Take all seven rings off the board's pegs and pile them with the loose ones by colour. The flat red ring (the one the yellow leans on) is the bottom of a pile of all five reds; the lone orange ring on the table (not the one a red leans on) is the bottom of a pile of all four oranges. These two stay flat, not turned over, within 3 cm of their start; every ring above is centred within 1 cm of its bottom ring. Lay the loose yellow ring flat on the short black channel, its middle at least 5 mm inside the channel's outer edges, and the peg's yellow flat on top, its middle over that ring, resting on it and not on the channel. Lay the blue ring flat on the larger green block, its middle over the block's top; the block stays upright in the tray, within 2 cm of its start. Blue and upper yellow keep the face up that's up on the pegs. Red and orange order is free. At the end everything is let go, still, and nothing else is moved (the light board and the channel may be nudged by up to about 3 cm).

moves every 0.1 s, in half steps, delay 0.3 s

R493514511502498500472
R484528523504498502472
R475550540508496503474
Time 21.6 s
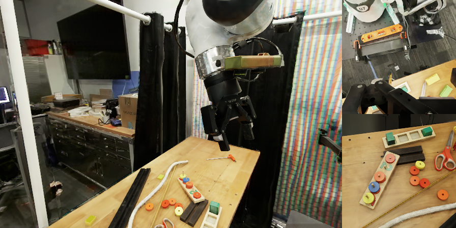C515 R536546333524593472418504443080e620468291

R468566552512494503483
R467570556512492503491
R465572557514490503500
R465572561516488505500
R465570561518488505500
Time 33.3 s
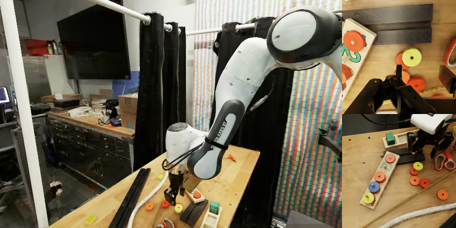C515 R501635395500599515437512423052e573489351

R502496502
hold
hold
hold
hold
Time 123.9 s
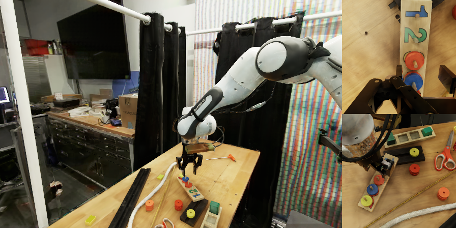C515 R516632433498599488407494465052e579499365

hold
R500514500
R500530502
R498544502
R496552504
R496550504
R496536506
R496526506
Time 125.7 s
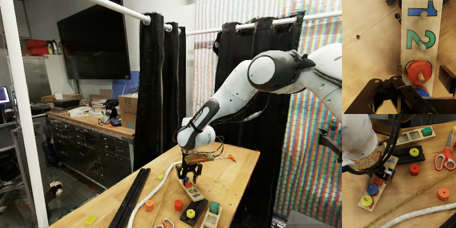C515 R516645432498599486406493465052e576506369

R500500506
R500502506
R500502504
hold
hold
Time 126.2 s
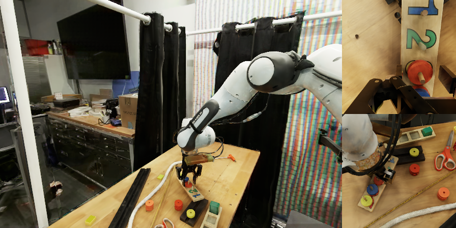C515 R516645433498599487406493465052e576507369

hold
hold
hold
hold
hold
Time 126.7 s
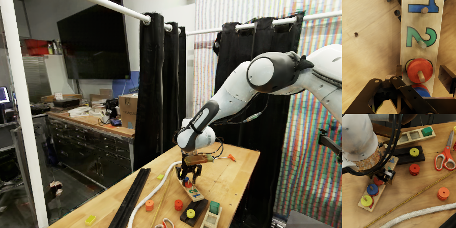C515 R516646433497599487407493465052e576507370

R502498498500500500460
R502498498500500500460
R502498498500500500460
R502498498500500500460
R502500498500500500464
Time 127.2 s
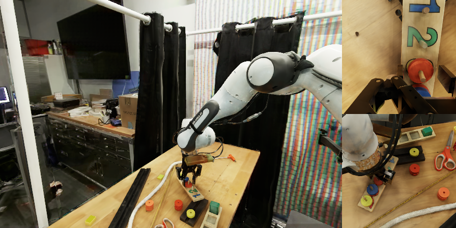C515 R516646433498599488407494464045e576507370

R502500498500500500464
R502500498500500500464
hold
hold
hold
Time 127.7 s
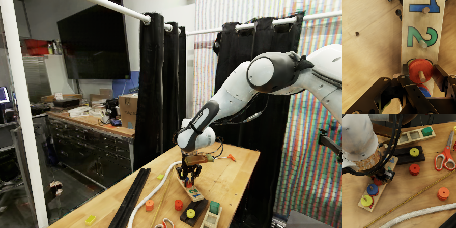C515 R516646433498599488407494464035e576507369

hold
R502492496
R502486496
R502480494
R502474494
R502468496
R502464496
R504462496
R504462494
R504462494
R504460494
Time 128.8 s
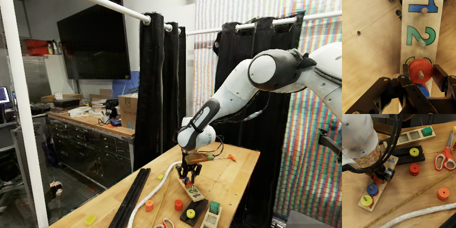C515 R516643433498599489407494464035e576505369

R504456494
R504452494
R505460492
R503470490
R501480488
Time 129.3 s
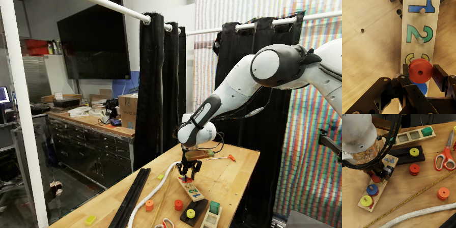C515 R516639434498599490407494464035e577503367

R501484488
R499486490
R499486492
R496488494
R496494496
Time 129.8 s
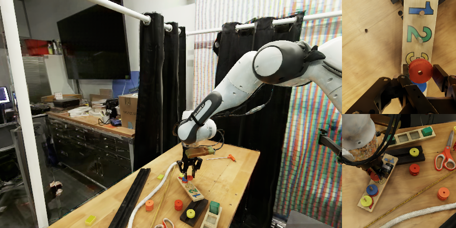C515 R517636434499599489407495464035e578501366

R496498498
hold
hold
hold
hold
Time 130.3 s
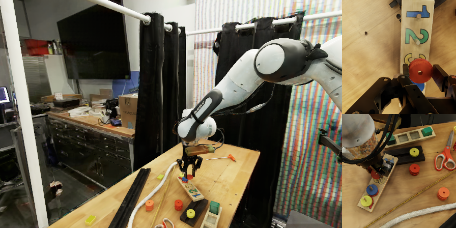C515 R517634433498599488407494465035e578500366

hold
R485492493
R469482484502500500490
R446480468
R431480456506502498490
R422484450506502496490
R418488445508504497490
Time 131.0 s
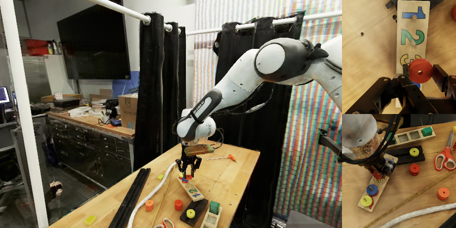C515 R513633431497599488407493464035e577500365

R420494449510504497490
R423498454512504495490
R450500474510504497490
R449500480512502495490
R445502482514502495490
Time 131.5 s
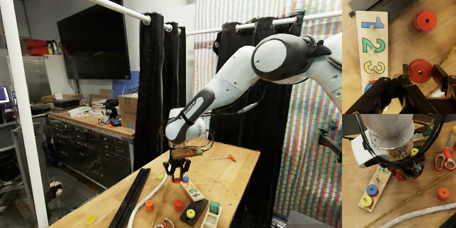C515 R497631419497599489407493464035e571499360

R434502477516502495490
R445502488514502495490
R439504485514502495490
R435504487514504495490
R431508484514504495490
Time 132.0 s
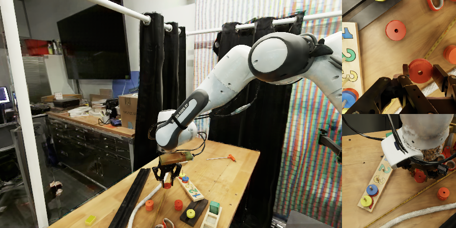C515 R487630410498600491407495463035e566499356

R425520482514502495490
R427530482512502495490
R439536491512502495490
R456546504510502497490
R471552516510502497490
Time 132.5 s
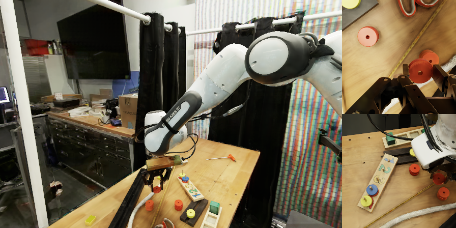C515 R475630402499600495407497463035e561500353

R480552524510504497490
R482548527510504499490
R482542525510502499490
R482536523510502499490
R482534521510502499490
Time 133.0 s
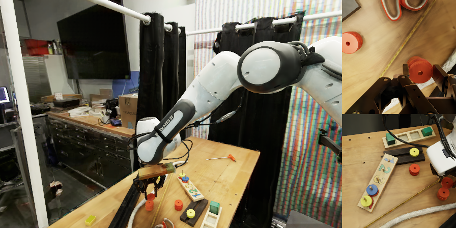C515 R472635399500600495407499464035e556504352

R482532521510502499490
R484530521510500499490
R484530521510500499490
R484526523510500499490
R484522523510502499490
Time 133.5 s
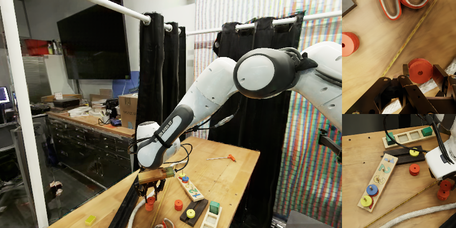C515 R471639400500600495407499464035e555507353

R484518521510502499490
R484516521510500499490
R486514519510500499490
R486514519510500499490
R487514515508502499490
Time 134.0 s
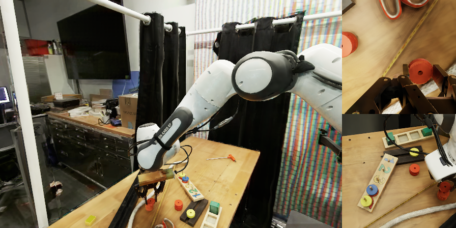C515 R471641400500600495407499464035e554509353

R491512511
R495506508
R498502504
R502498502
R502496500
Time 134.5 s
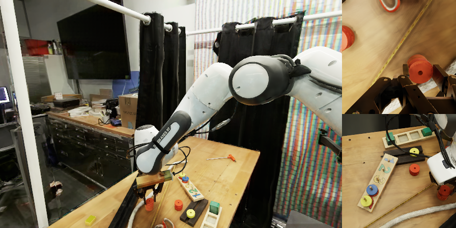C515 R469643402501600499407501464035e553510353

R504498498
R502498498
R502498496
R502498496
R502498498
R502498498
R502498498
R502498498
R502498498
R502498496
R502498498
R502498498
R502498498
R502498498500500500517
R502498498500500500517
R502498498500500500517
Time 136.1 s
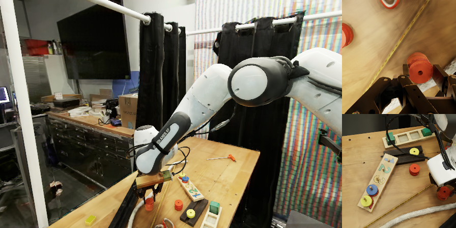C515 R469643403501600500406501465035e552511353

R502498498500500500512
R502498498
R502498498
R502498498
R502498498
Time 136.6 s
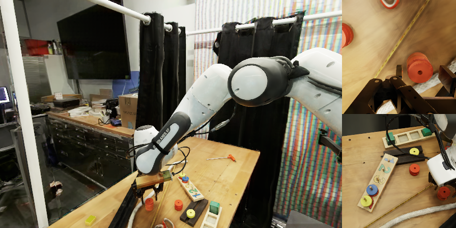C515 R469643403501600500406501465052e552511353

R502498498
hold
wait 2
R500480500
R500462500
R517436517498500502500
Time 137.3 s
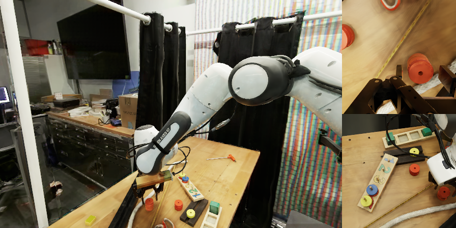C515 R469643402501600500406501465052e553510353

R538418533
R558434547494498502500
R572456554492498501500
R574480552490496501500
R570496550488496501500
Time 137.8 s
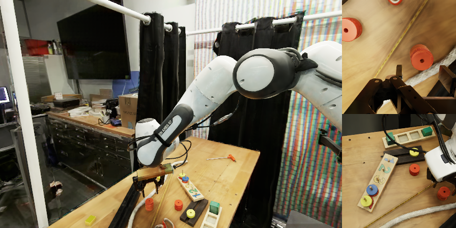C515 R472633408500600501406501466052e556506353

R564502549488496503500
R558502549488496503500
R558500551488496505500
R558498551488496505500
R556498553488496505500
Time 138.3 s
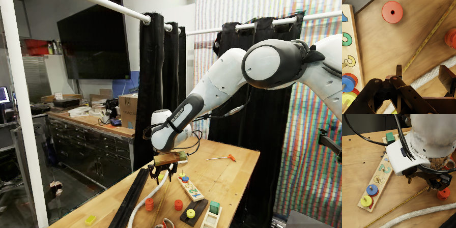C515 R488631420501600498406500465052e564502357

R554498554488498505500
R552498556488498505500
R544496556490496505500
R525498542492496505500
R515502535491496507500
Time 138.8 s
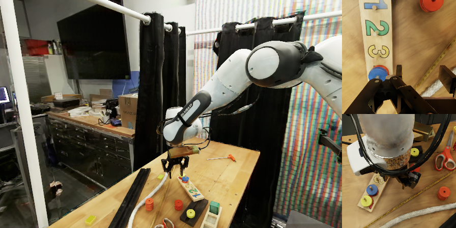C515 R501631431500600494406498466052e570502362

R510504531492496505500
R508506531492496505500
R504508530492498505500
R500510528494498506500
R494512524494498506500
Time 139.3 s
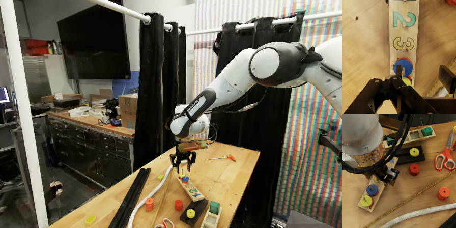C515 R510629438500600492406497465052e574502365

R492512521494498506500
R492512521494496506500
R494512524494496506500
R494512524494498506500
R492512521496498506500
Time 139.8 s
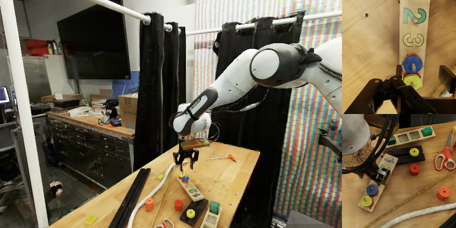C515 R513629441500600491406497466052e576502366

R489512517496498506500
R485512513496498506500
R481512511496498506500
R481512511496496506500
R481512511496496506500
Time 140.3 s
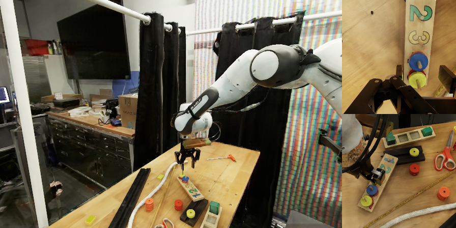C515 R515629443500600490406497466052e576503367

R483510511496498506500
R487508509
R492502505
R498500502
R500496500
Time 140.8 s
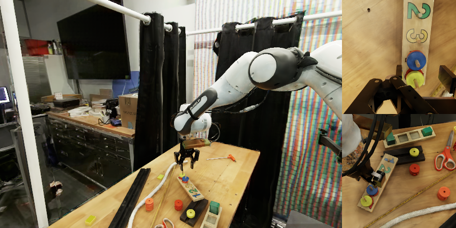C515 R513631444498599488407494465052e576505368

R502496498
R502496498
R502498496
R502498496
R502498496
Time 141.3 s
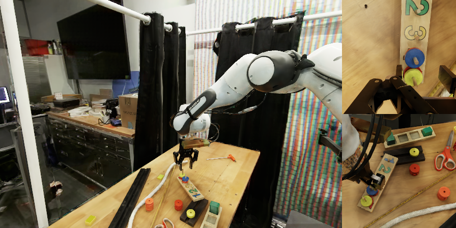C515 R513631445497599488407493465052e576506369

R504498496
R504498496
R504498496
R502498496
R502498496
R502498496
R502498496
R502498498
R502496498
R502496500
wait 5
R498516500
R498532500
R496546500
R494556504
R491558507
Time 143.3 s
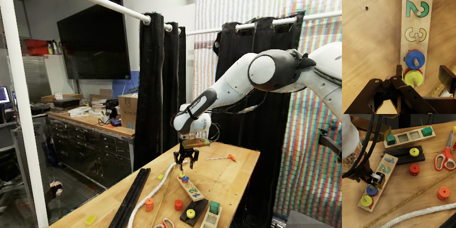C515 R514631444497599487407493465052e576506369

R491548509
R491542511
R489536513
R489534513
R489534513
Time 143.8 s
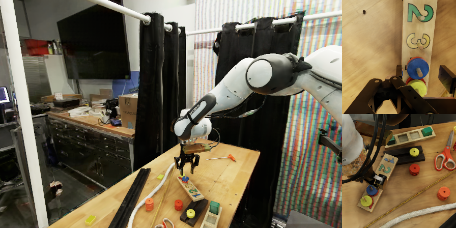C515 R514638442497599486407493465052e575508370

R489530513
R489530513
R489532513
R489528515
R489524515
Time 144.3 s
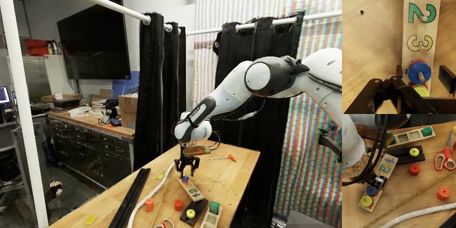C515 R514641442497599486407492465052e575510371

R489520515
R489518517
R489516517
R489516517
R491516515
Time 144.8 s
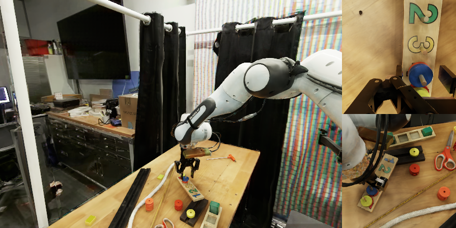C515 R514642441497599486407492465052e575511371

R493512513
R497508510
R500502506
R502498504
R504496502
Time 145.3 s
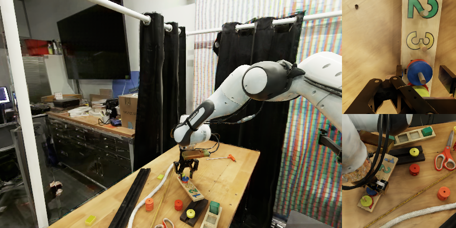C515 R512644443496599488407492465052e574512372

R504498500
R504498496
R504498496
R502498496
R502498496
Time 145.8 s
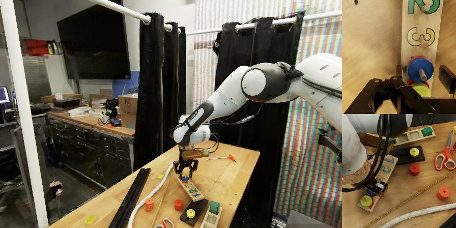C515 R512644444497599489407493464052e573513372

R502498496
R502498496
R502498496
R502498496
R502498496
R502498496
R502498496
R502498496
R502498496500500498460
R502498496500500500460
R500498496500500500460
R500498498500500500460
R500498498500500500464
R500498498500500500464
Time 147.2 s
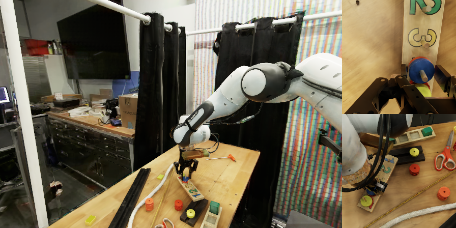C515 R513645444497599488407493464038e573513372

R500498498500500500464
hold
hold
hold
hold
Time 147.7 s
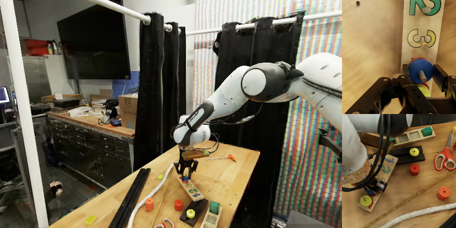C515 R513645443497599488407493464035e573513372

R500492498
R500488498
R500482496
R500478496
R500476496
R500476496
R500476496
R500476496
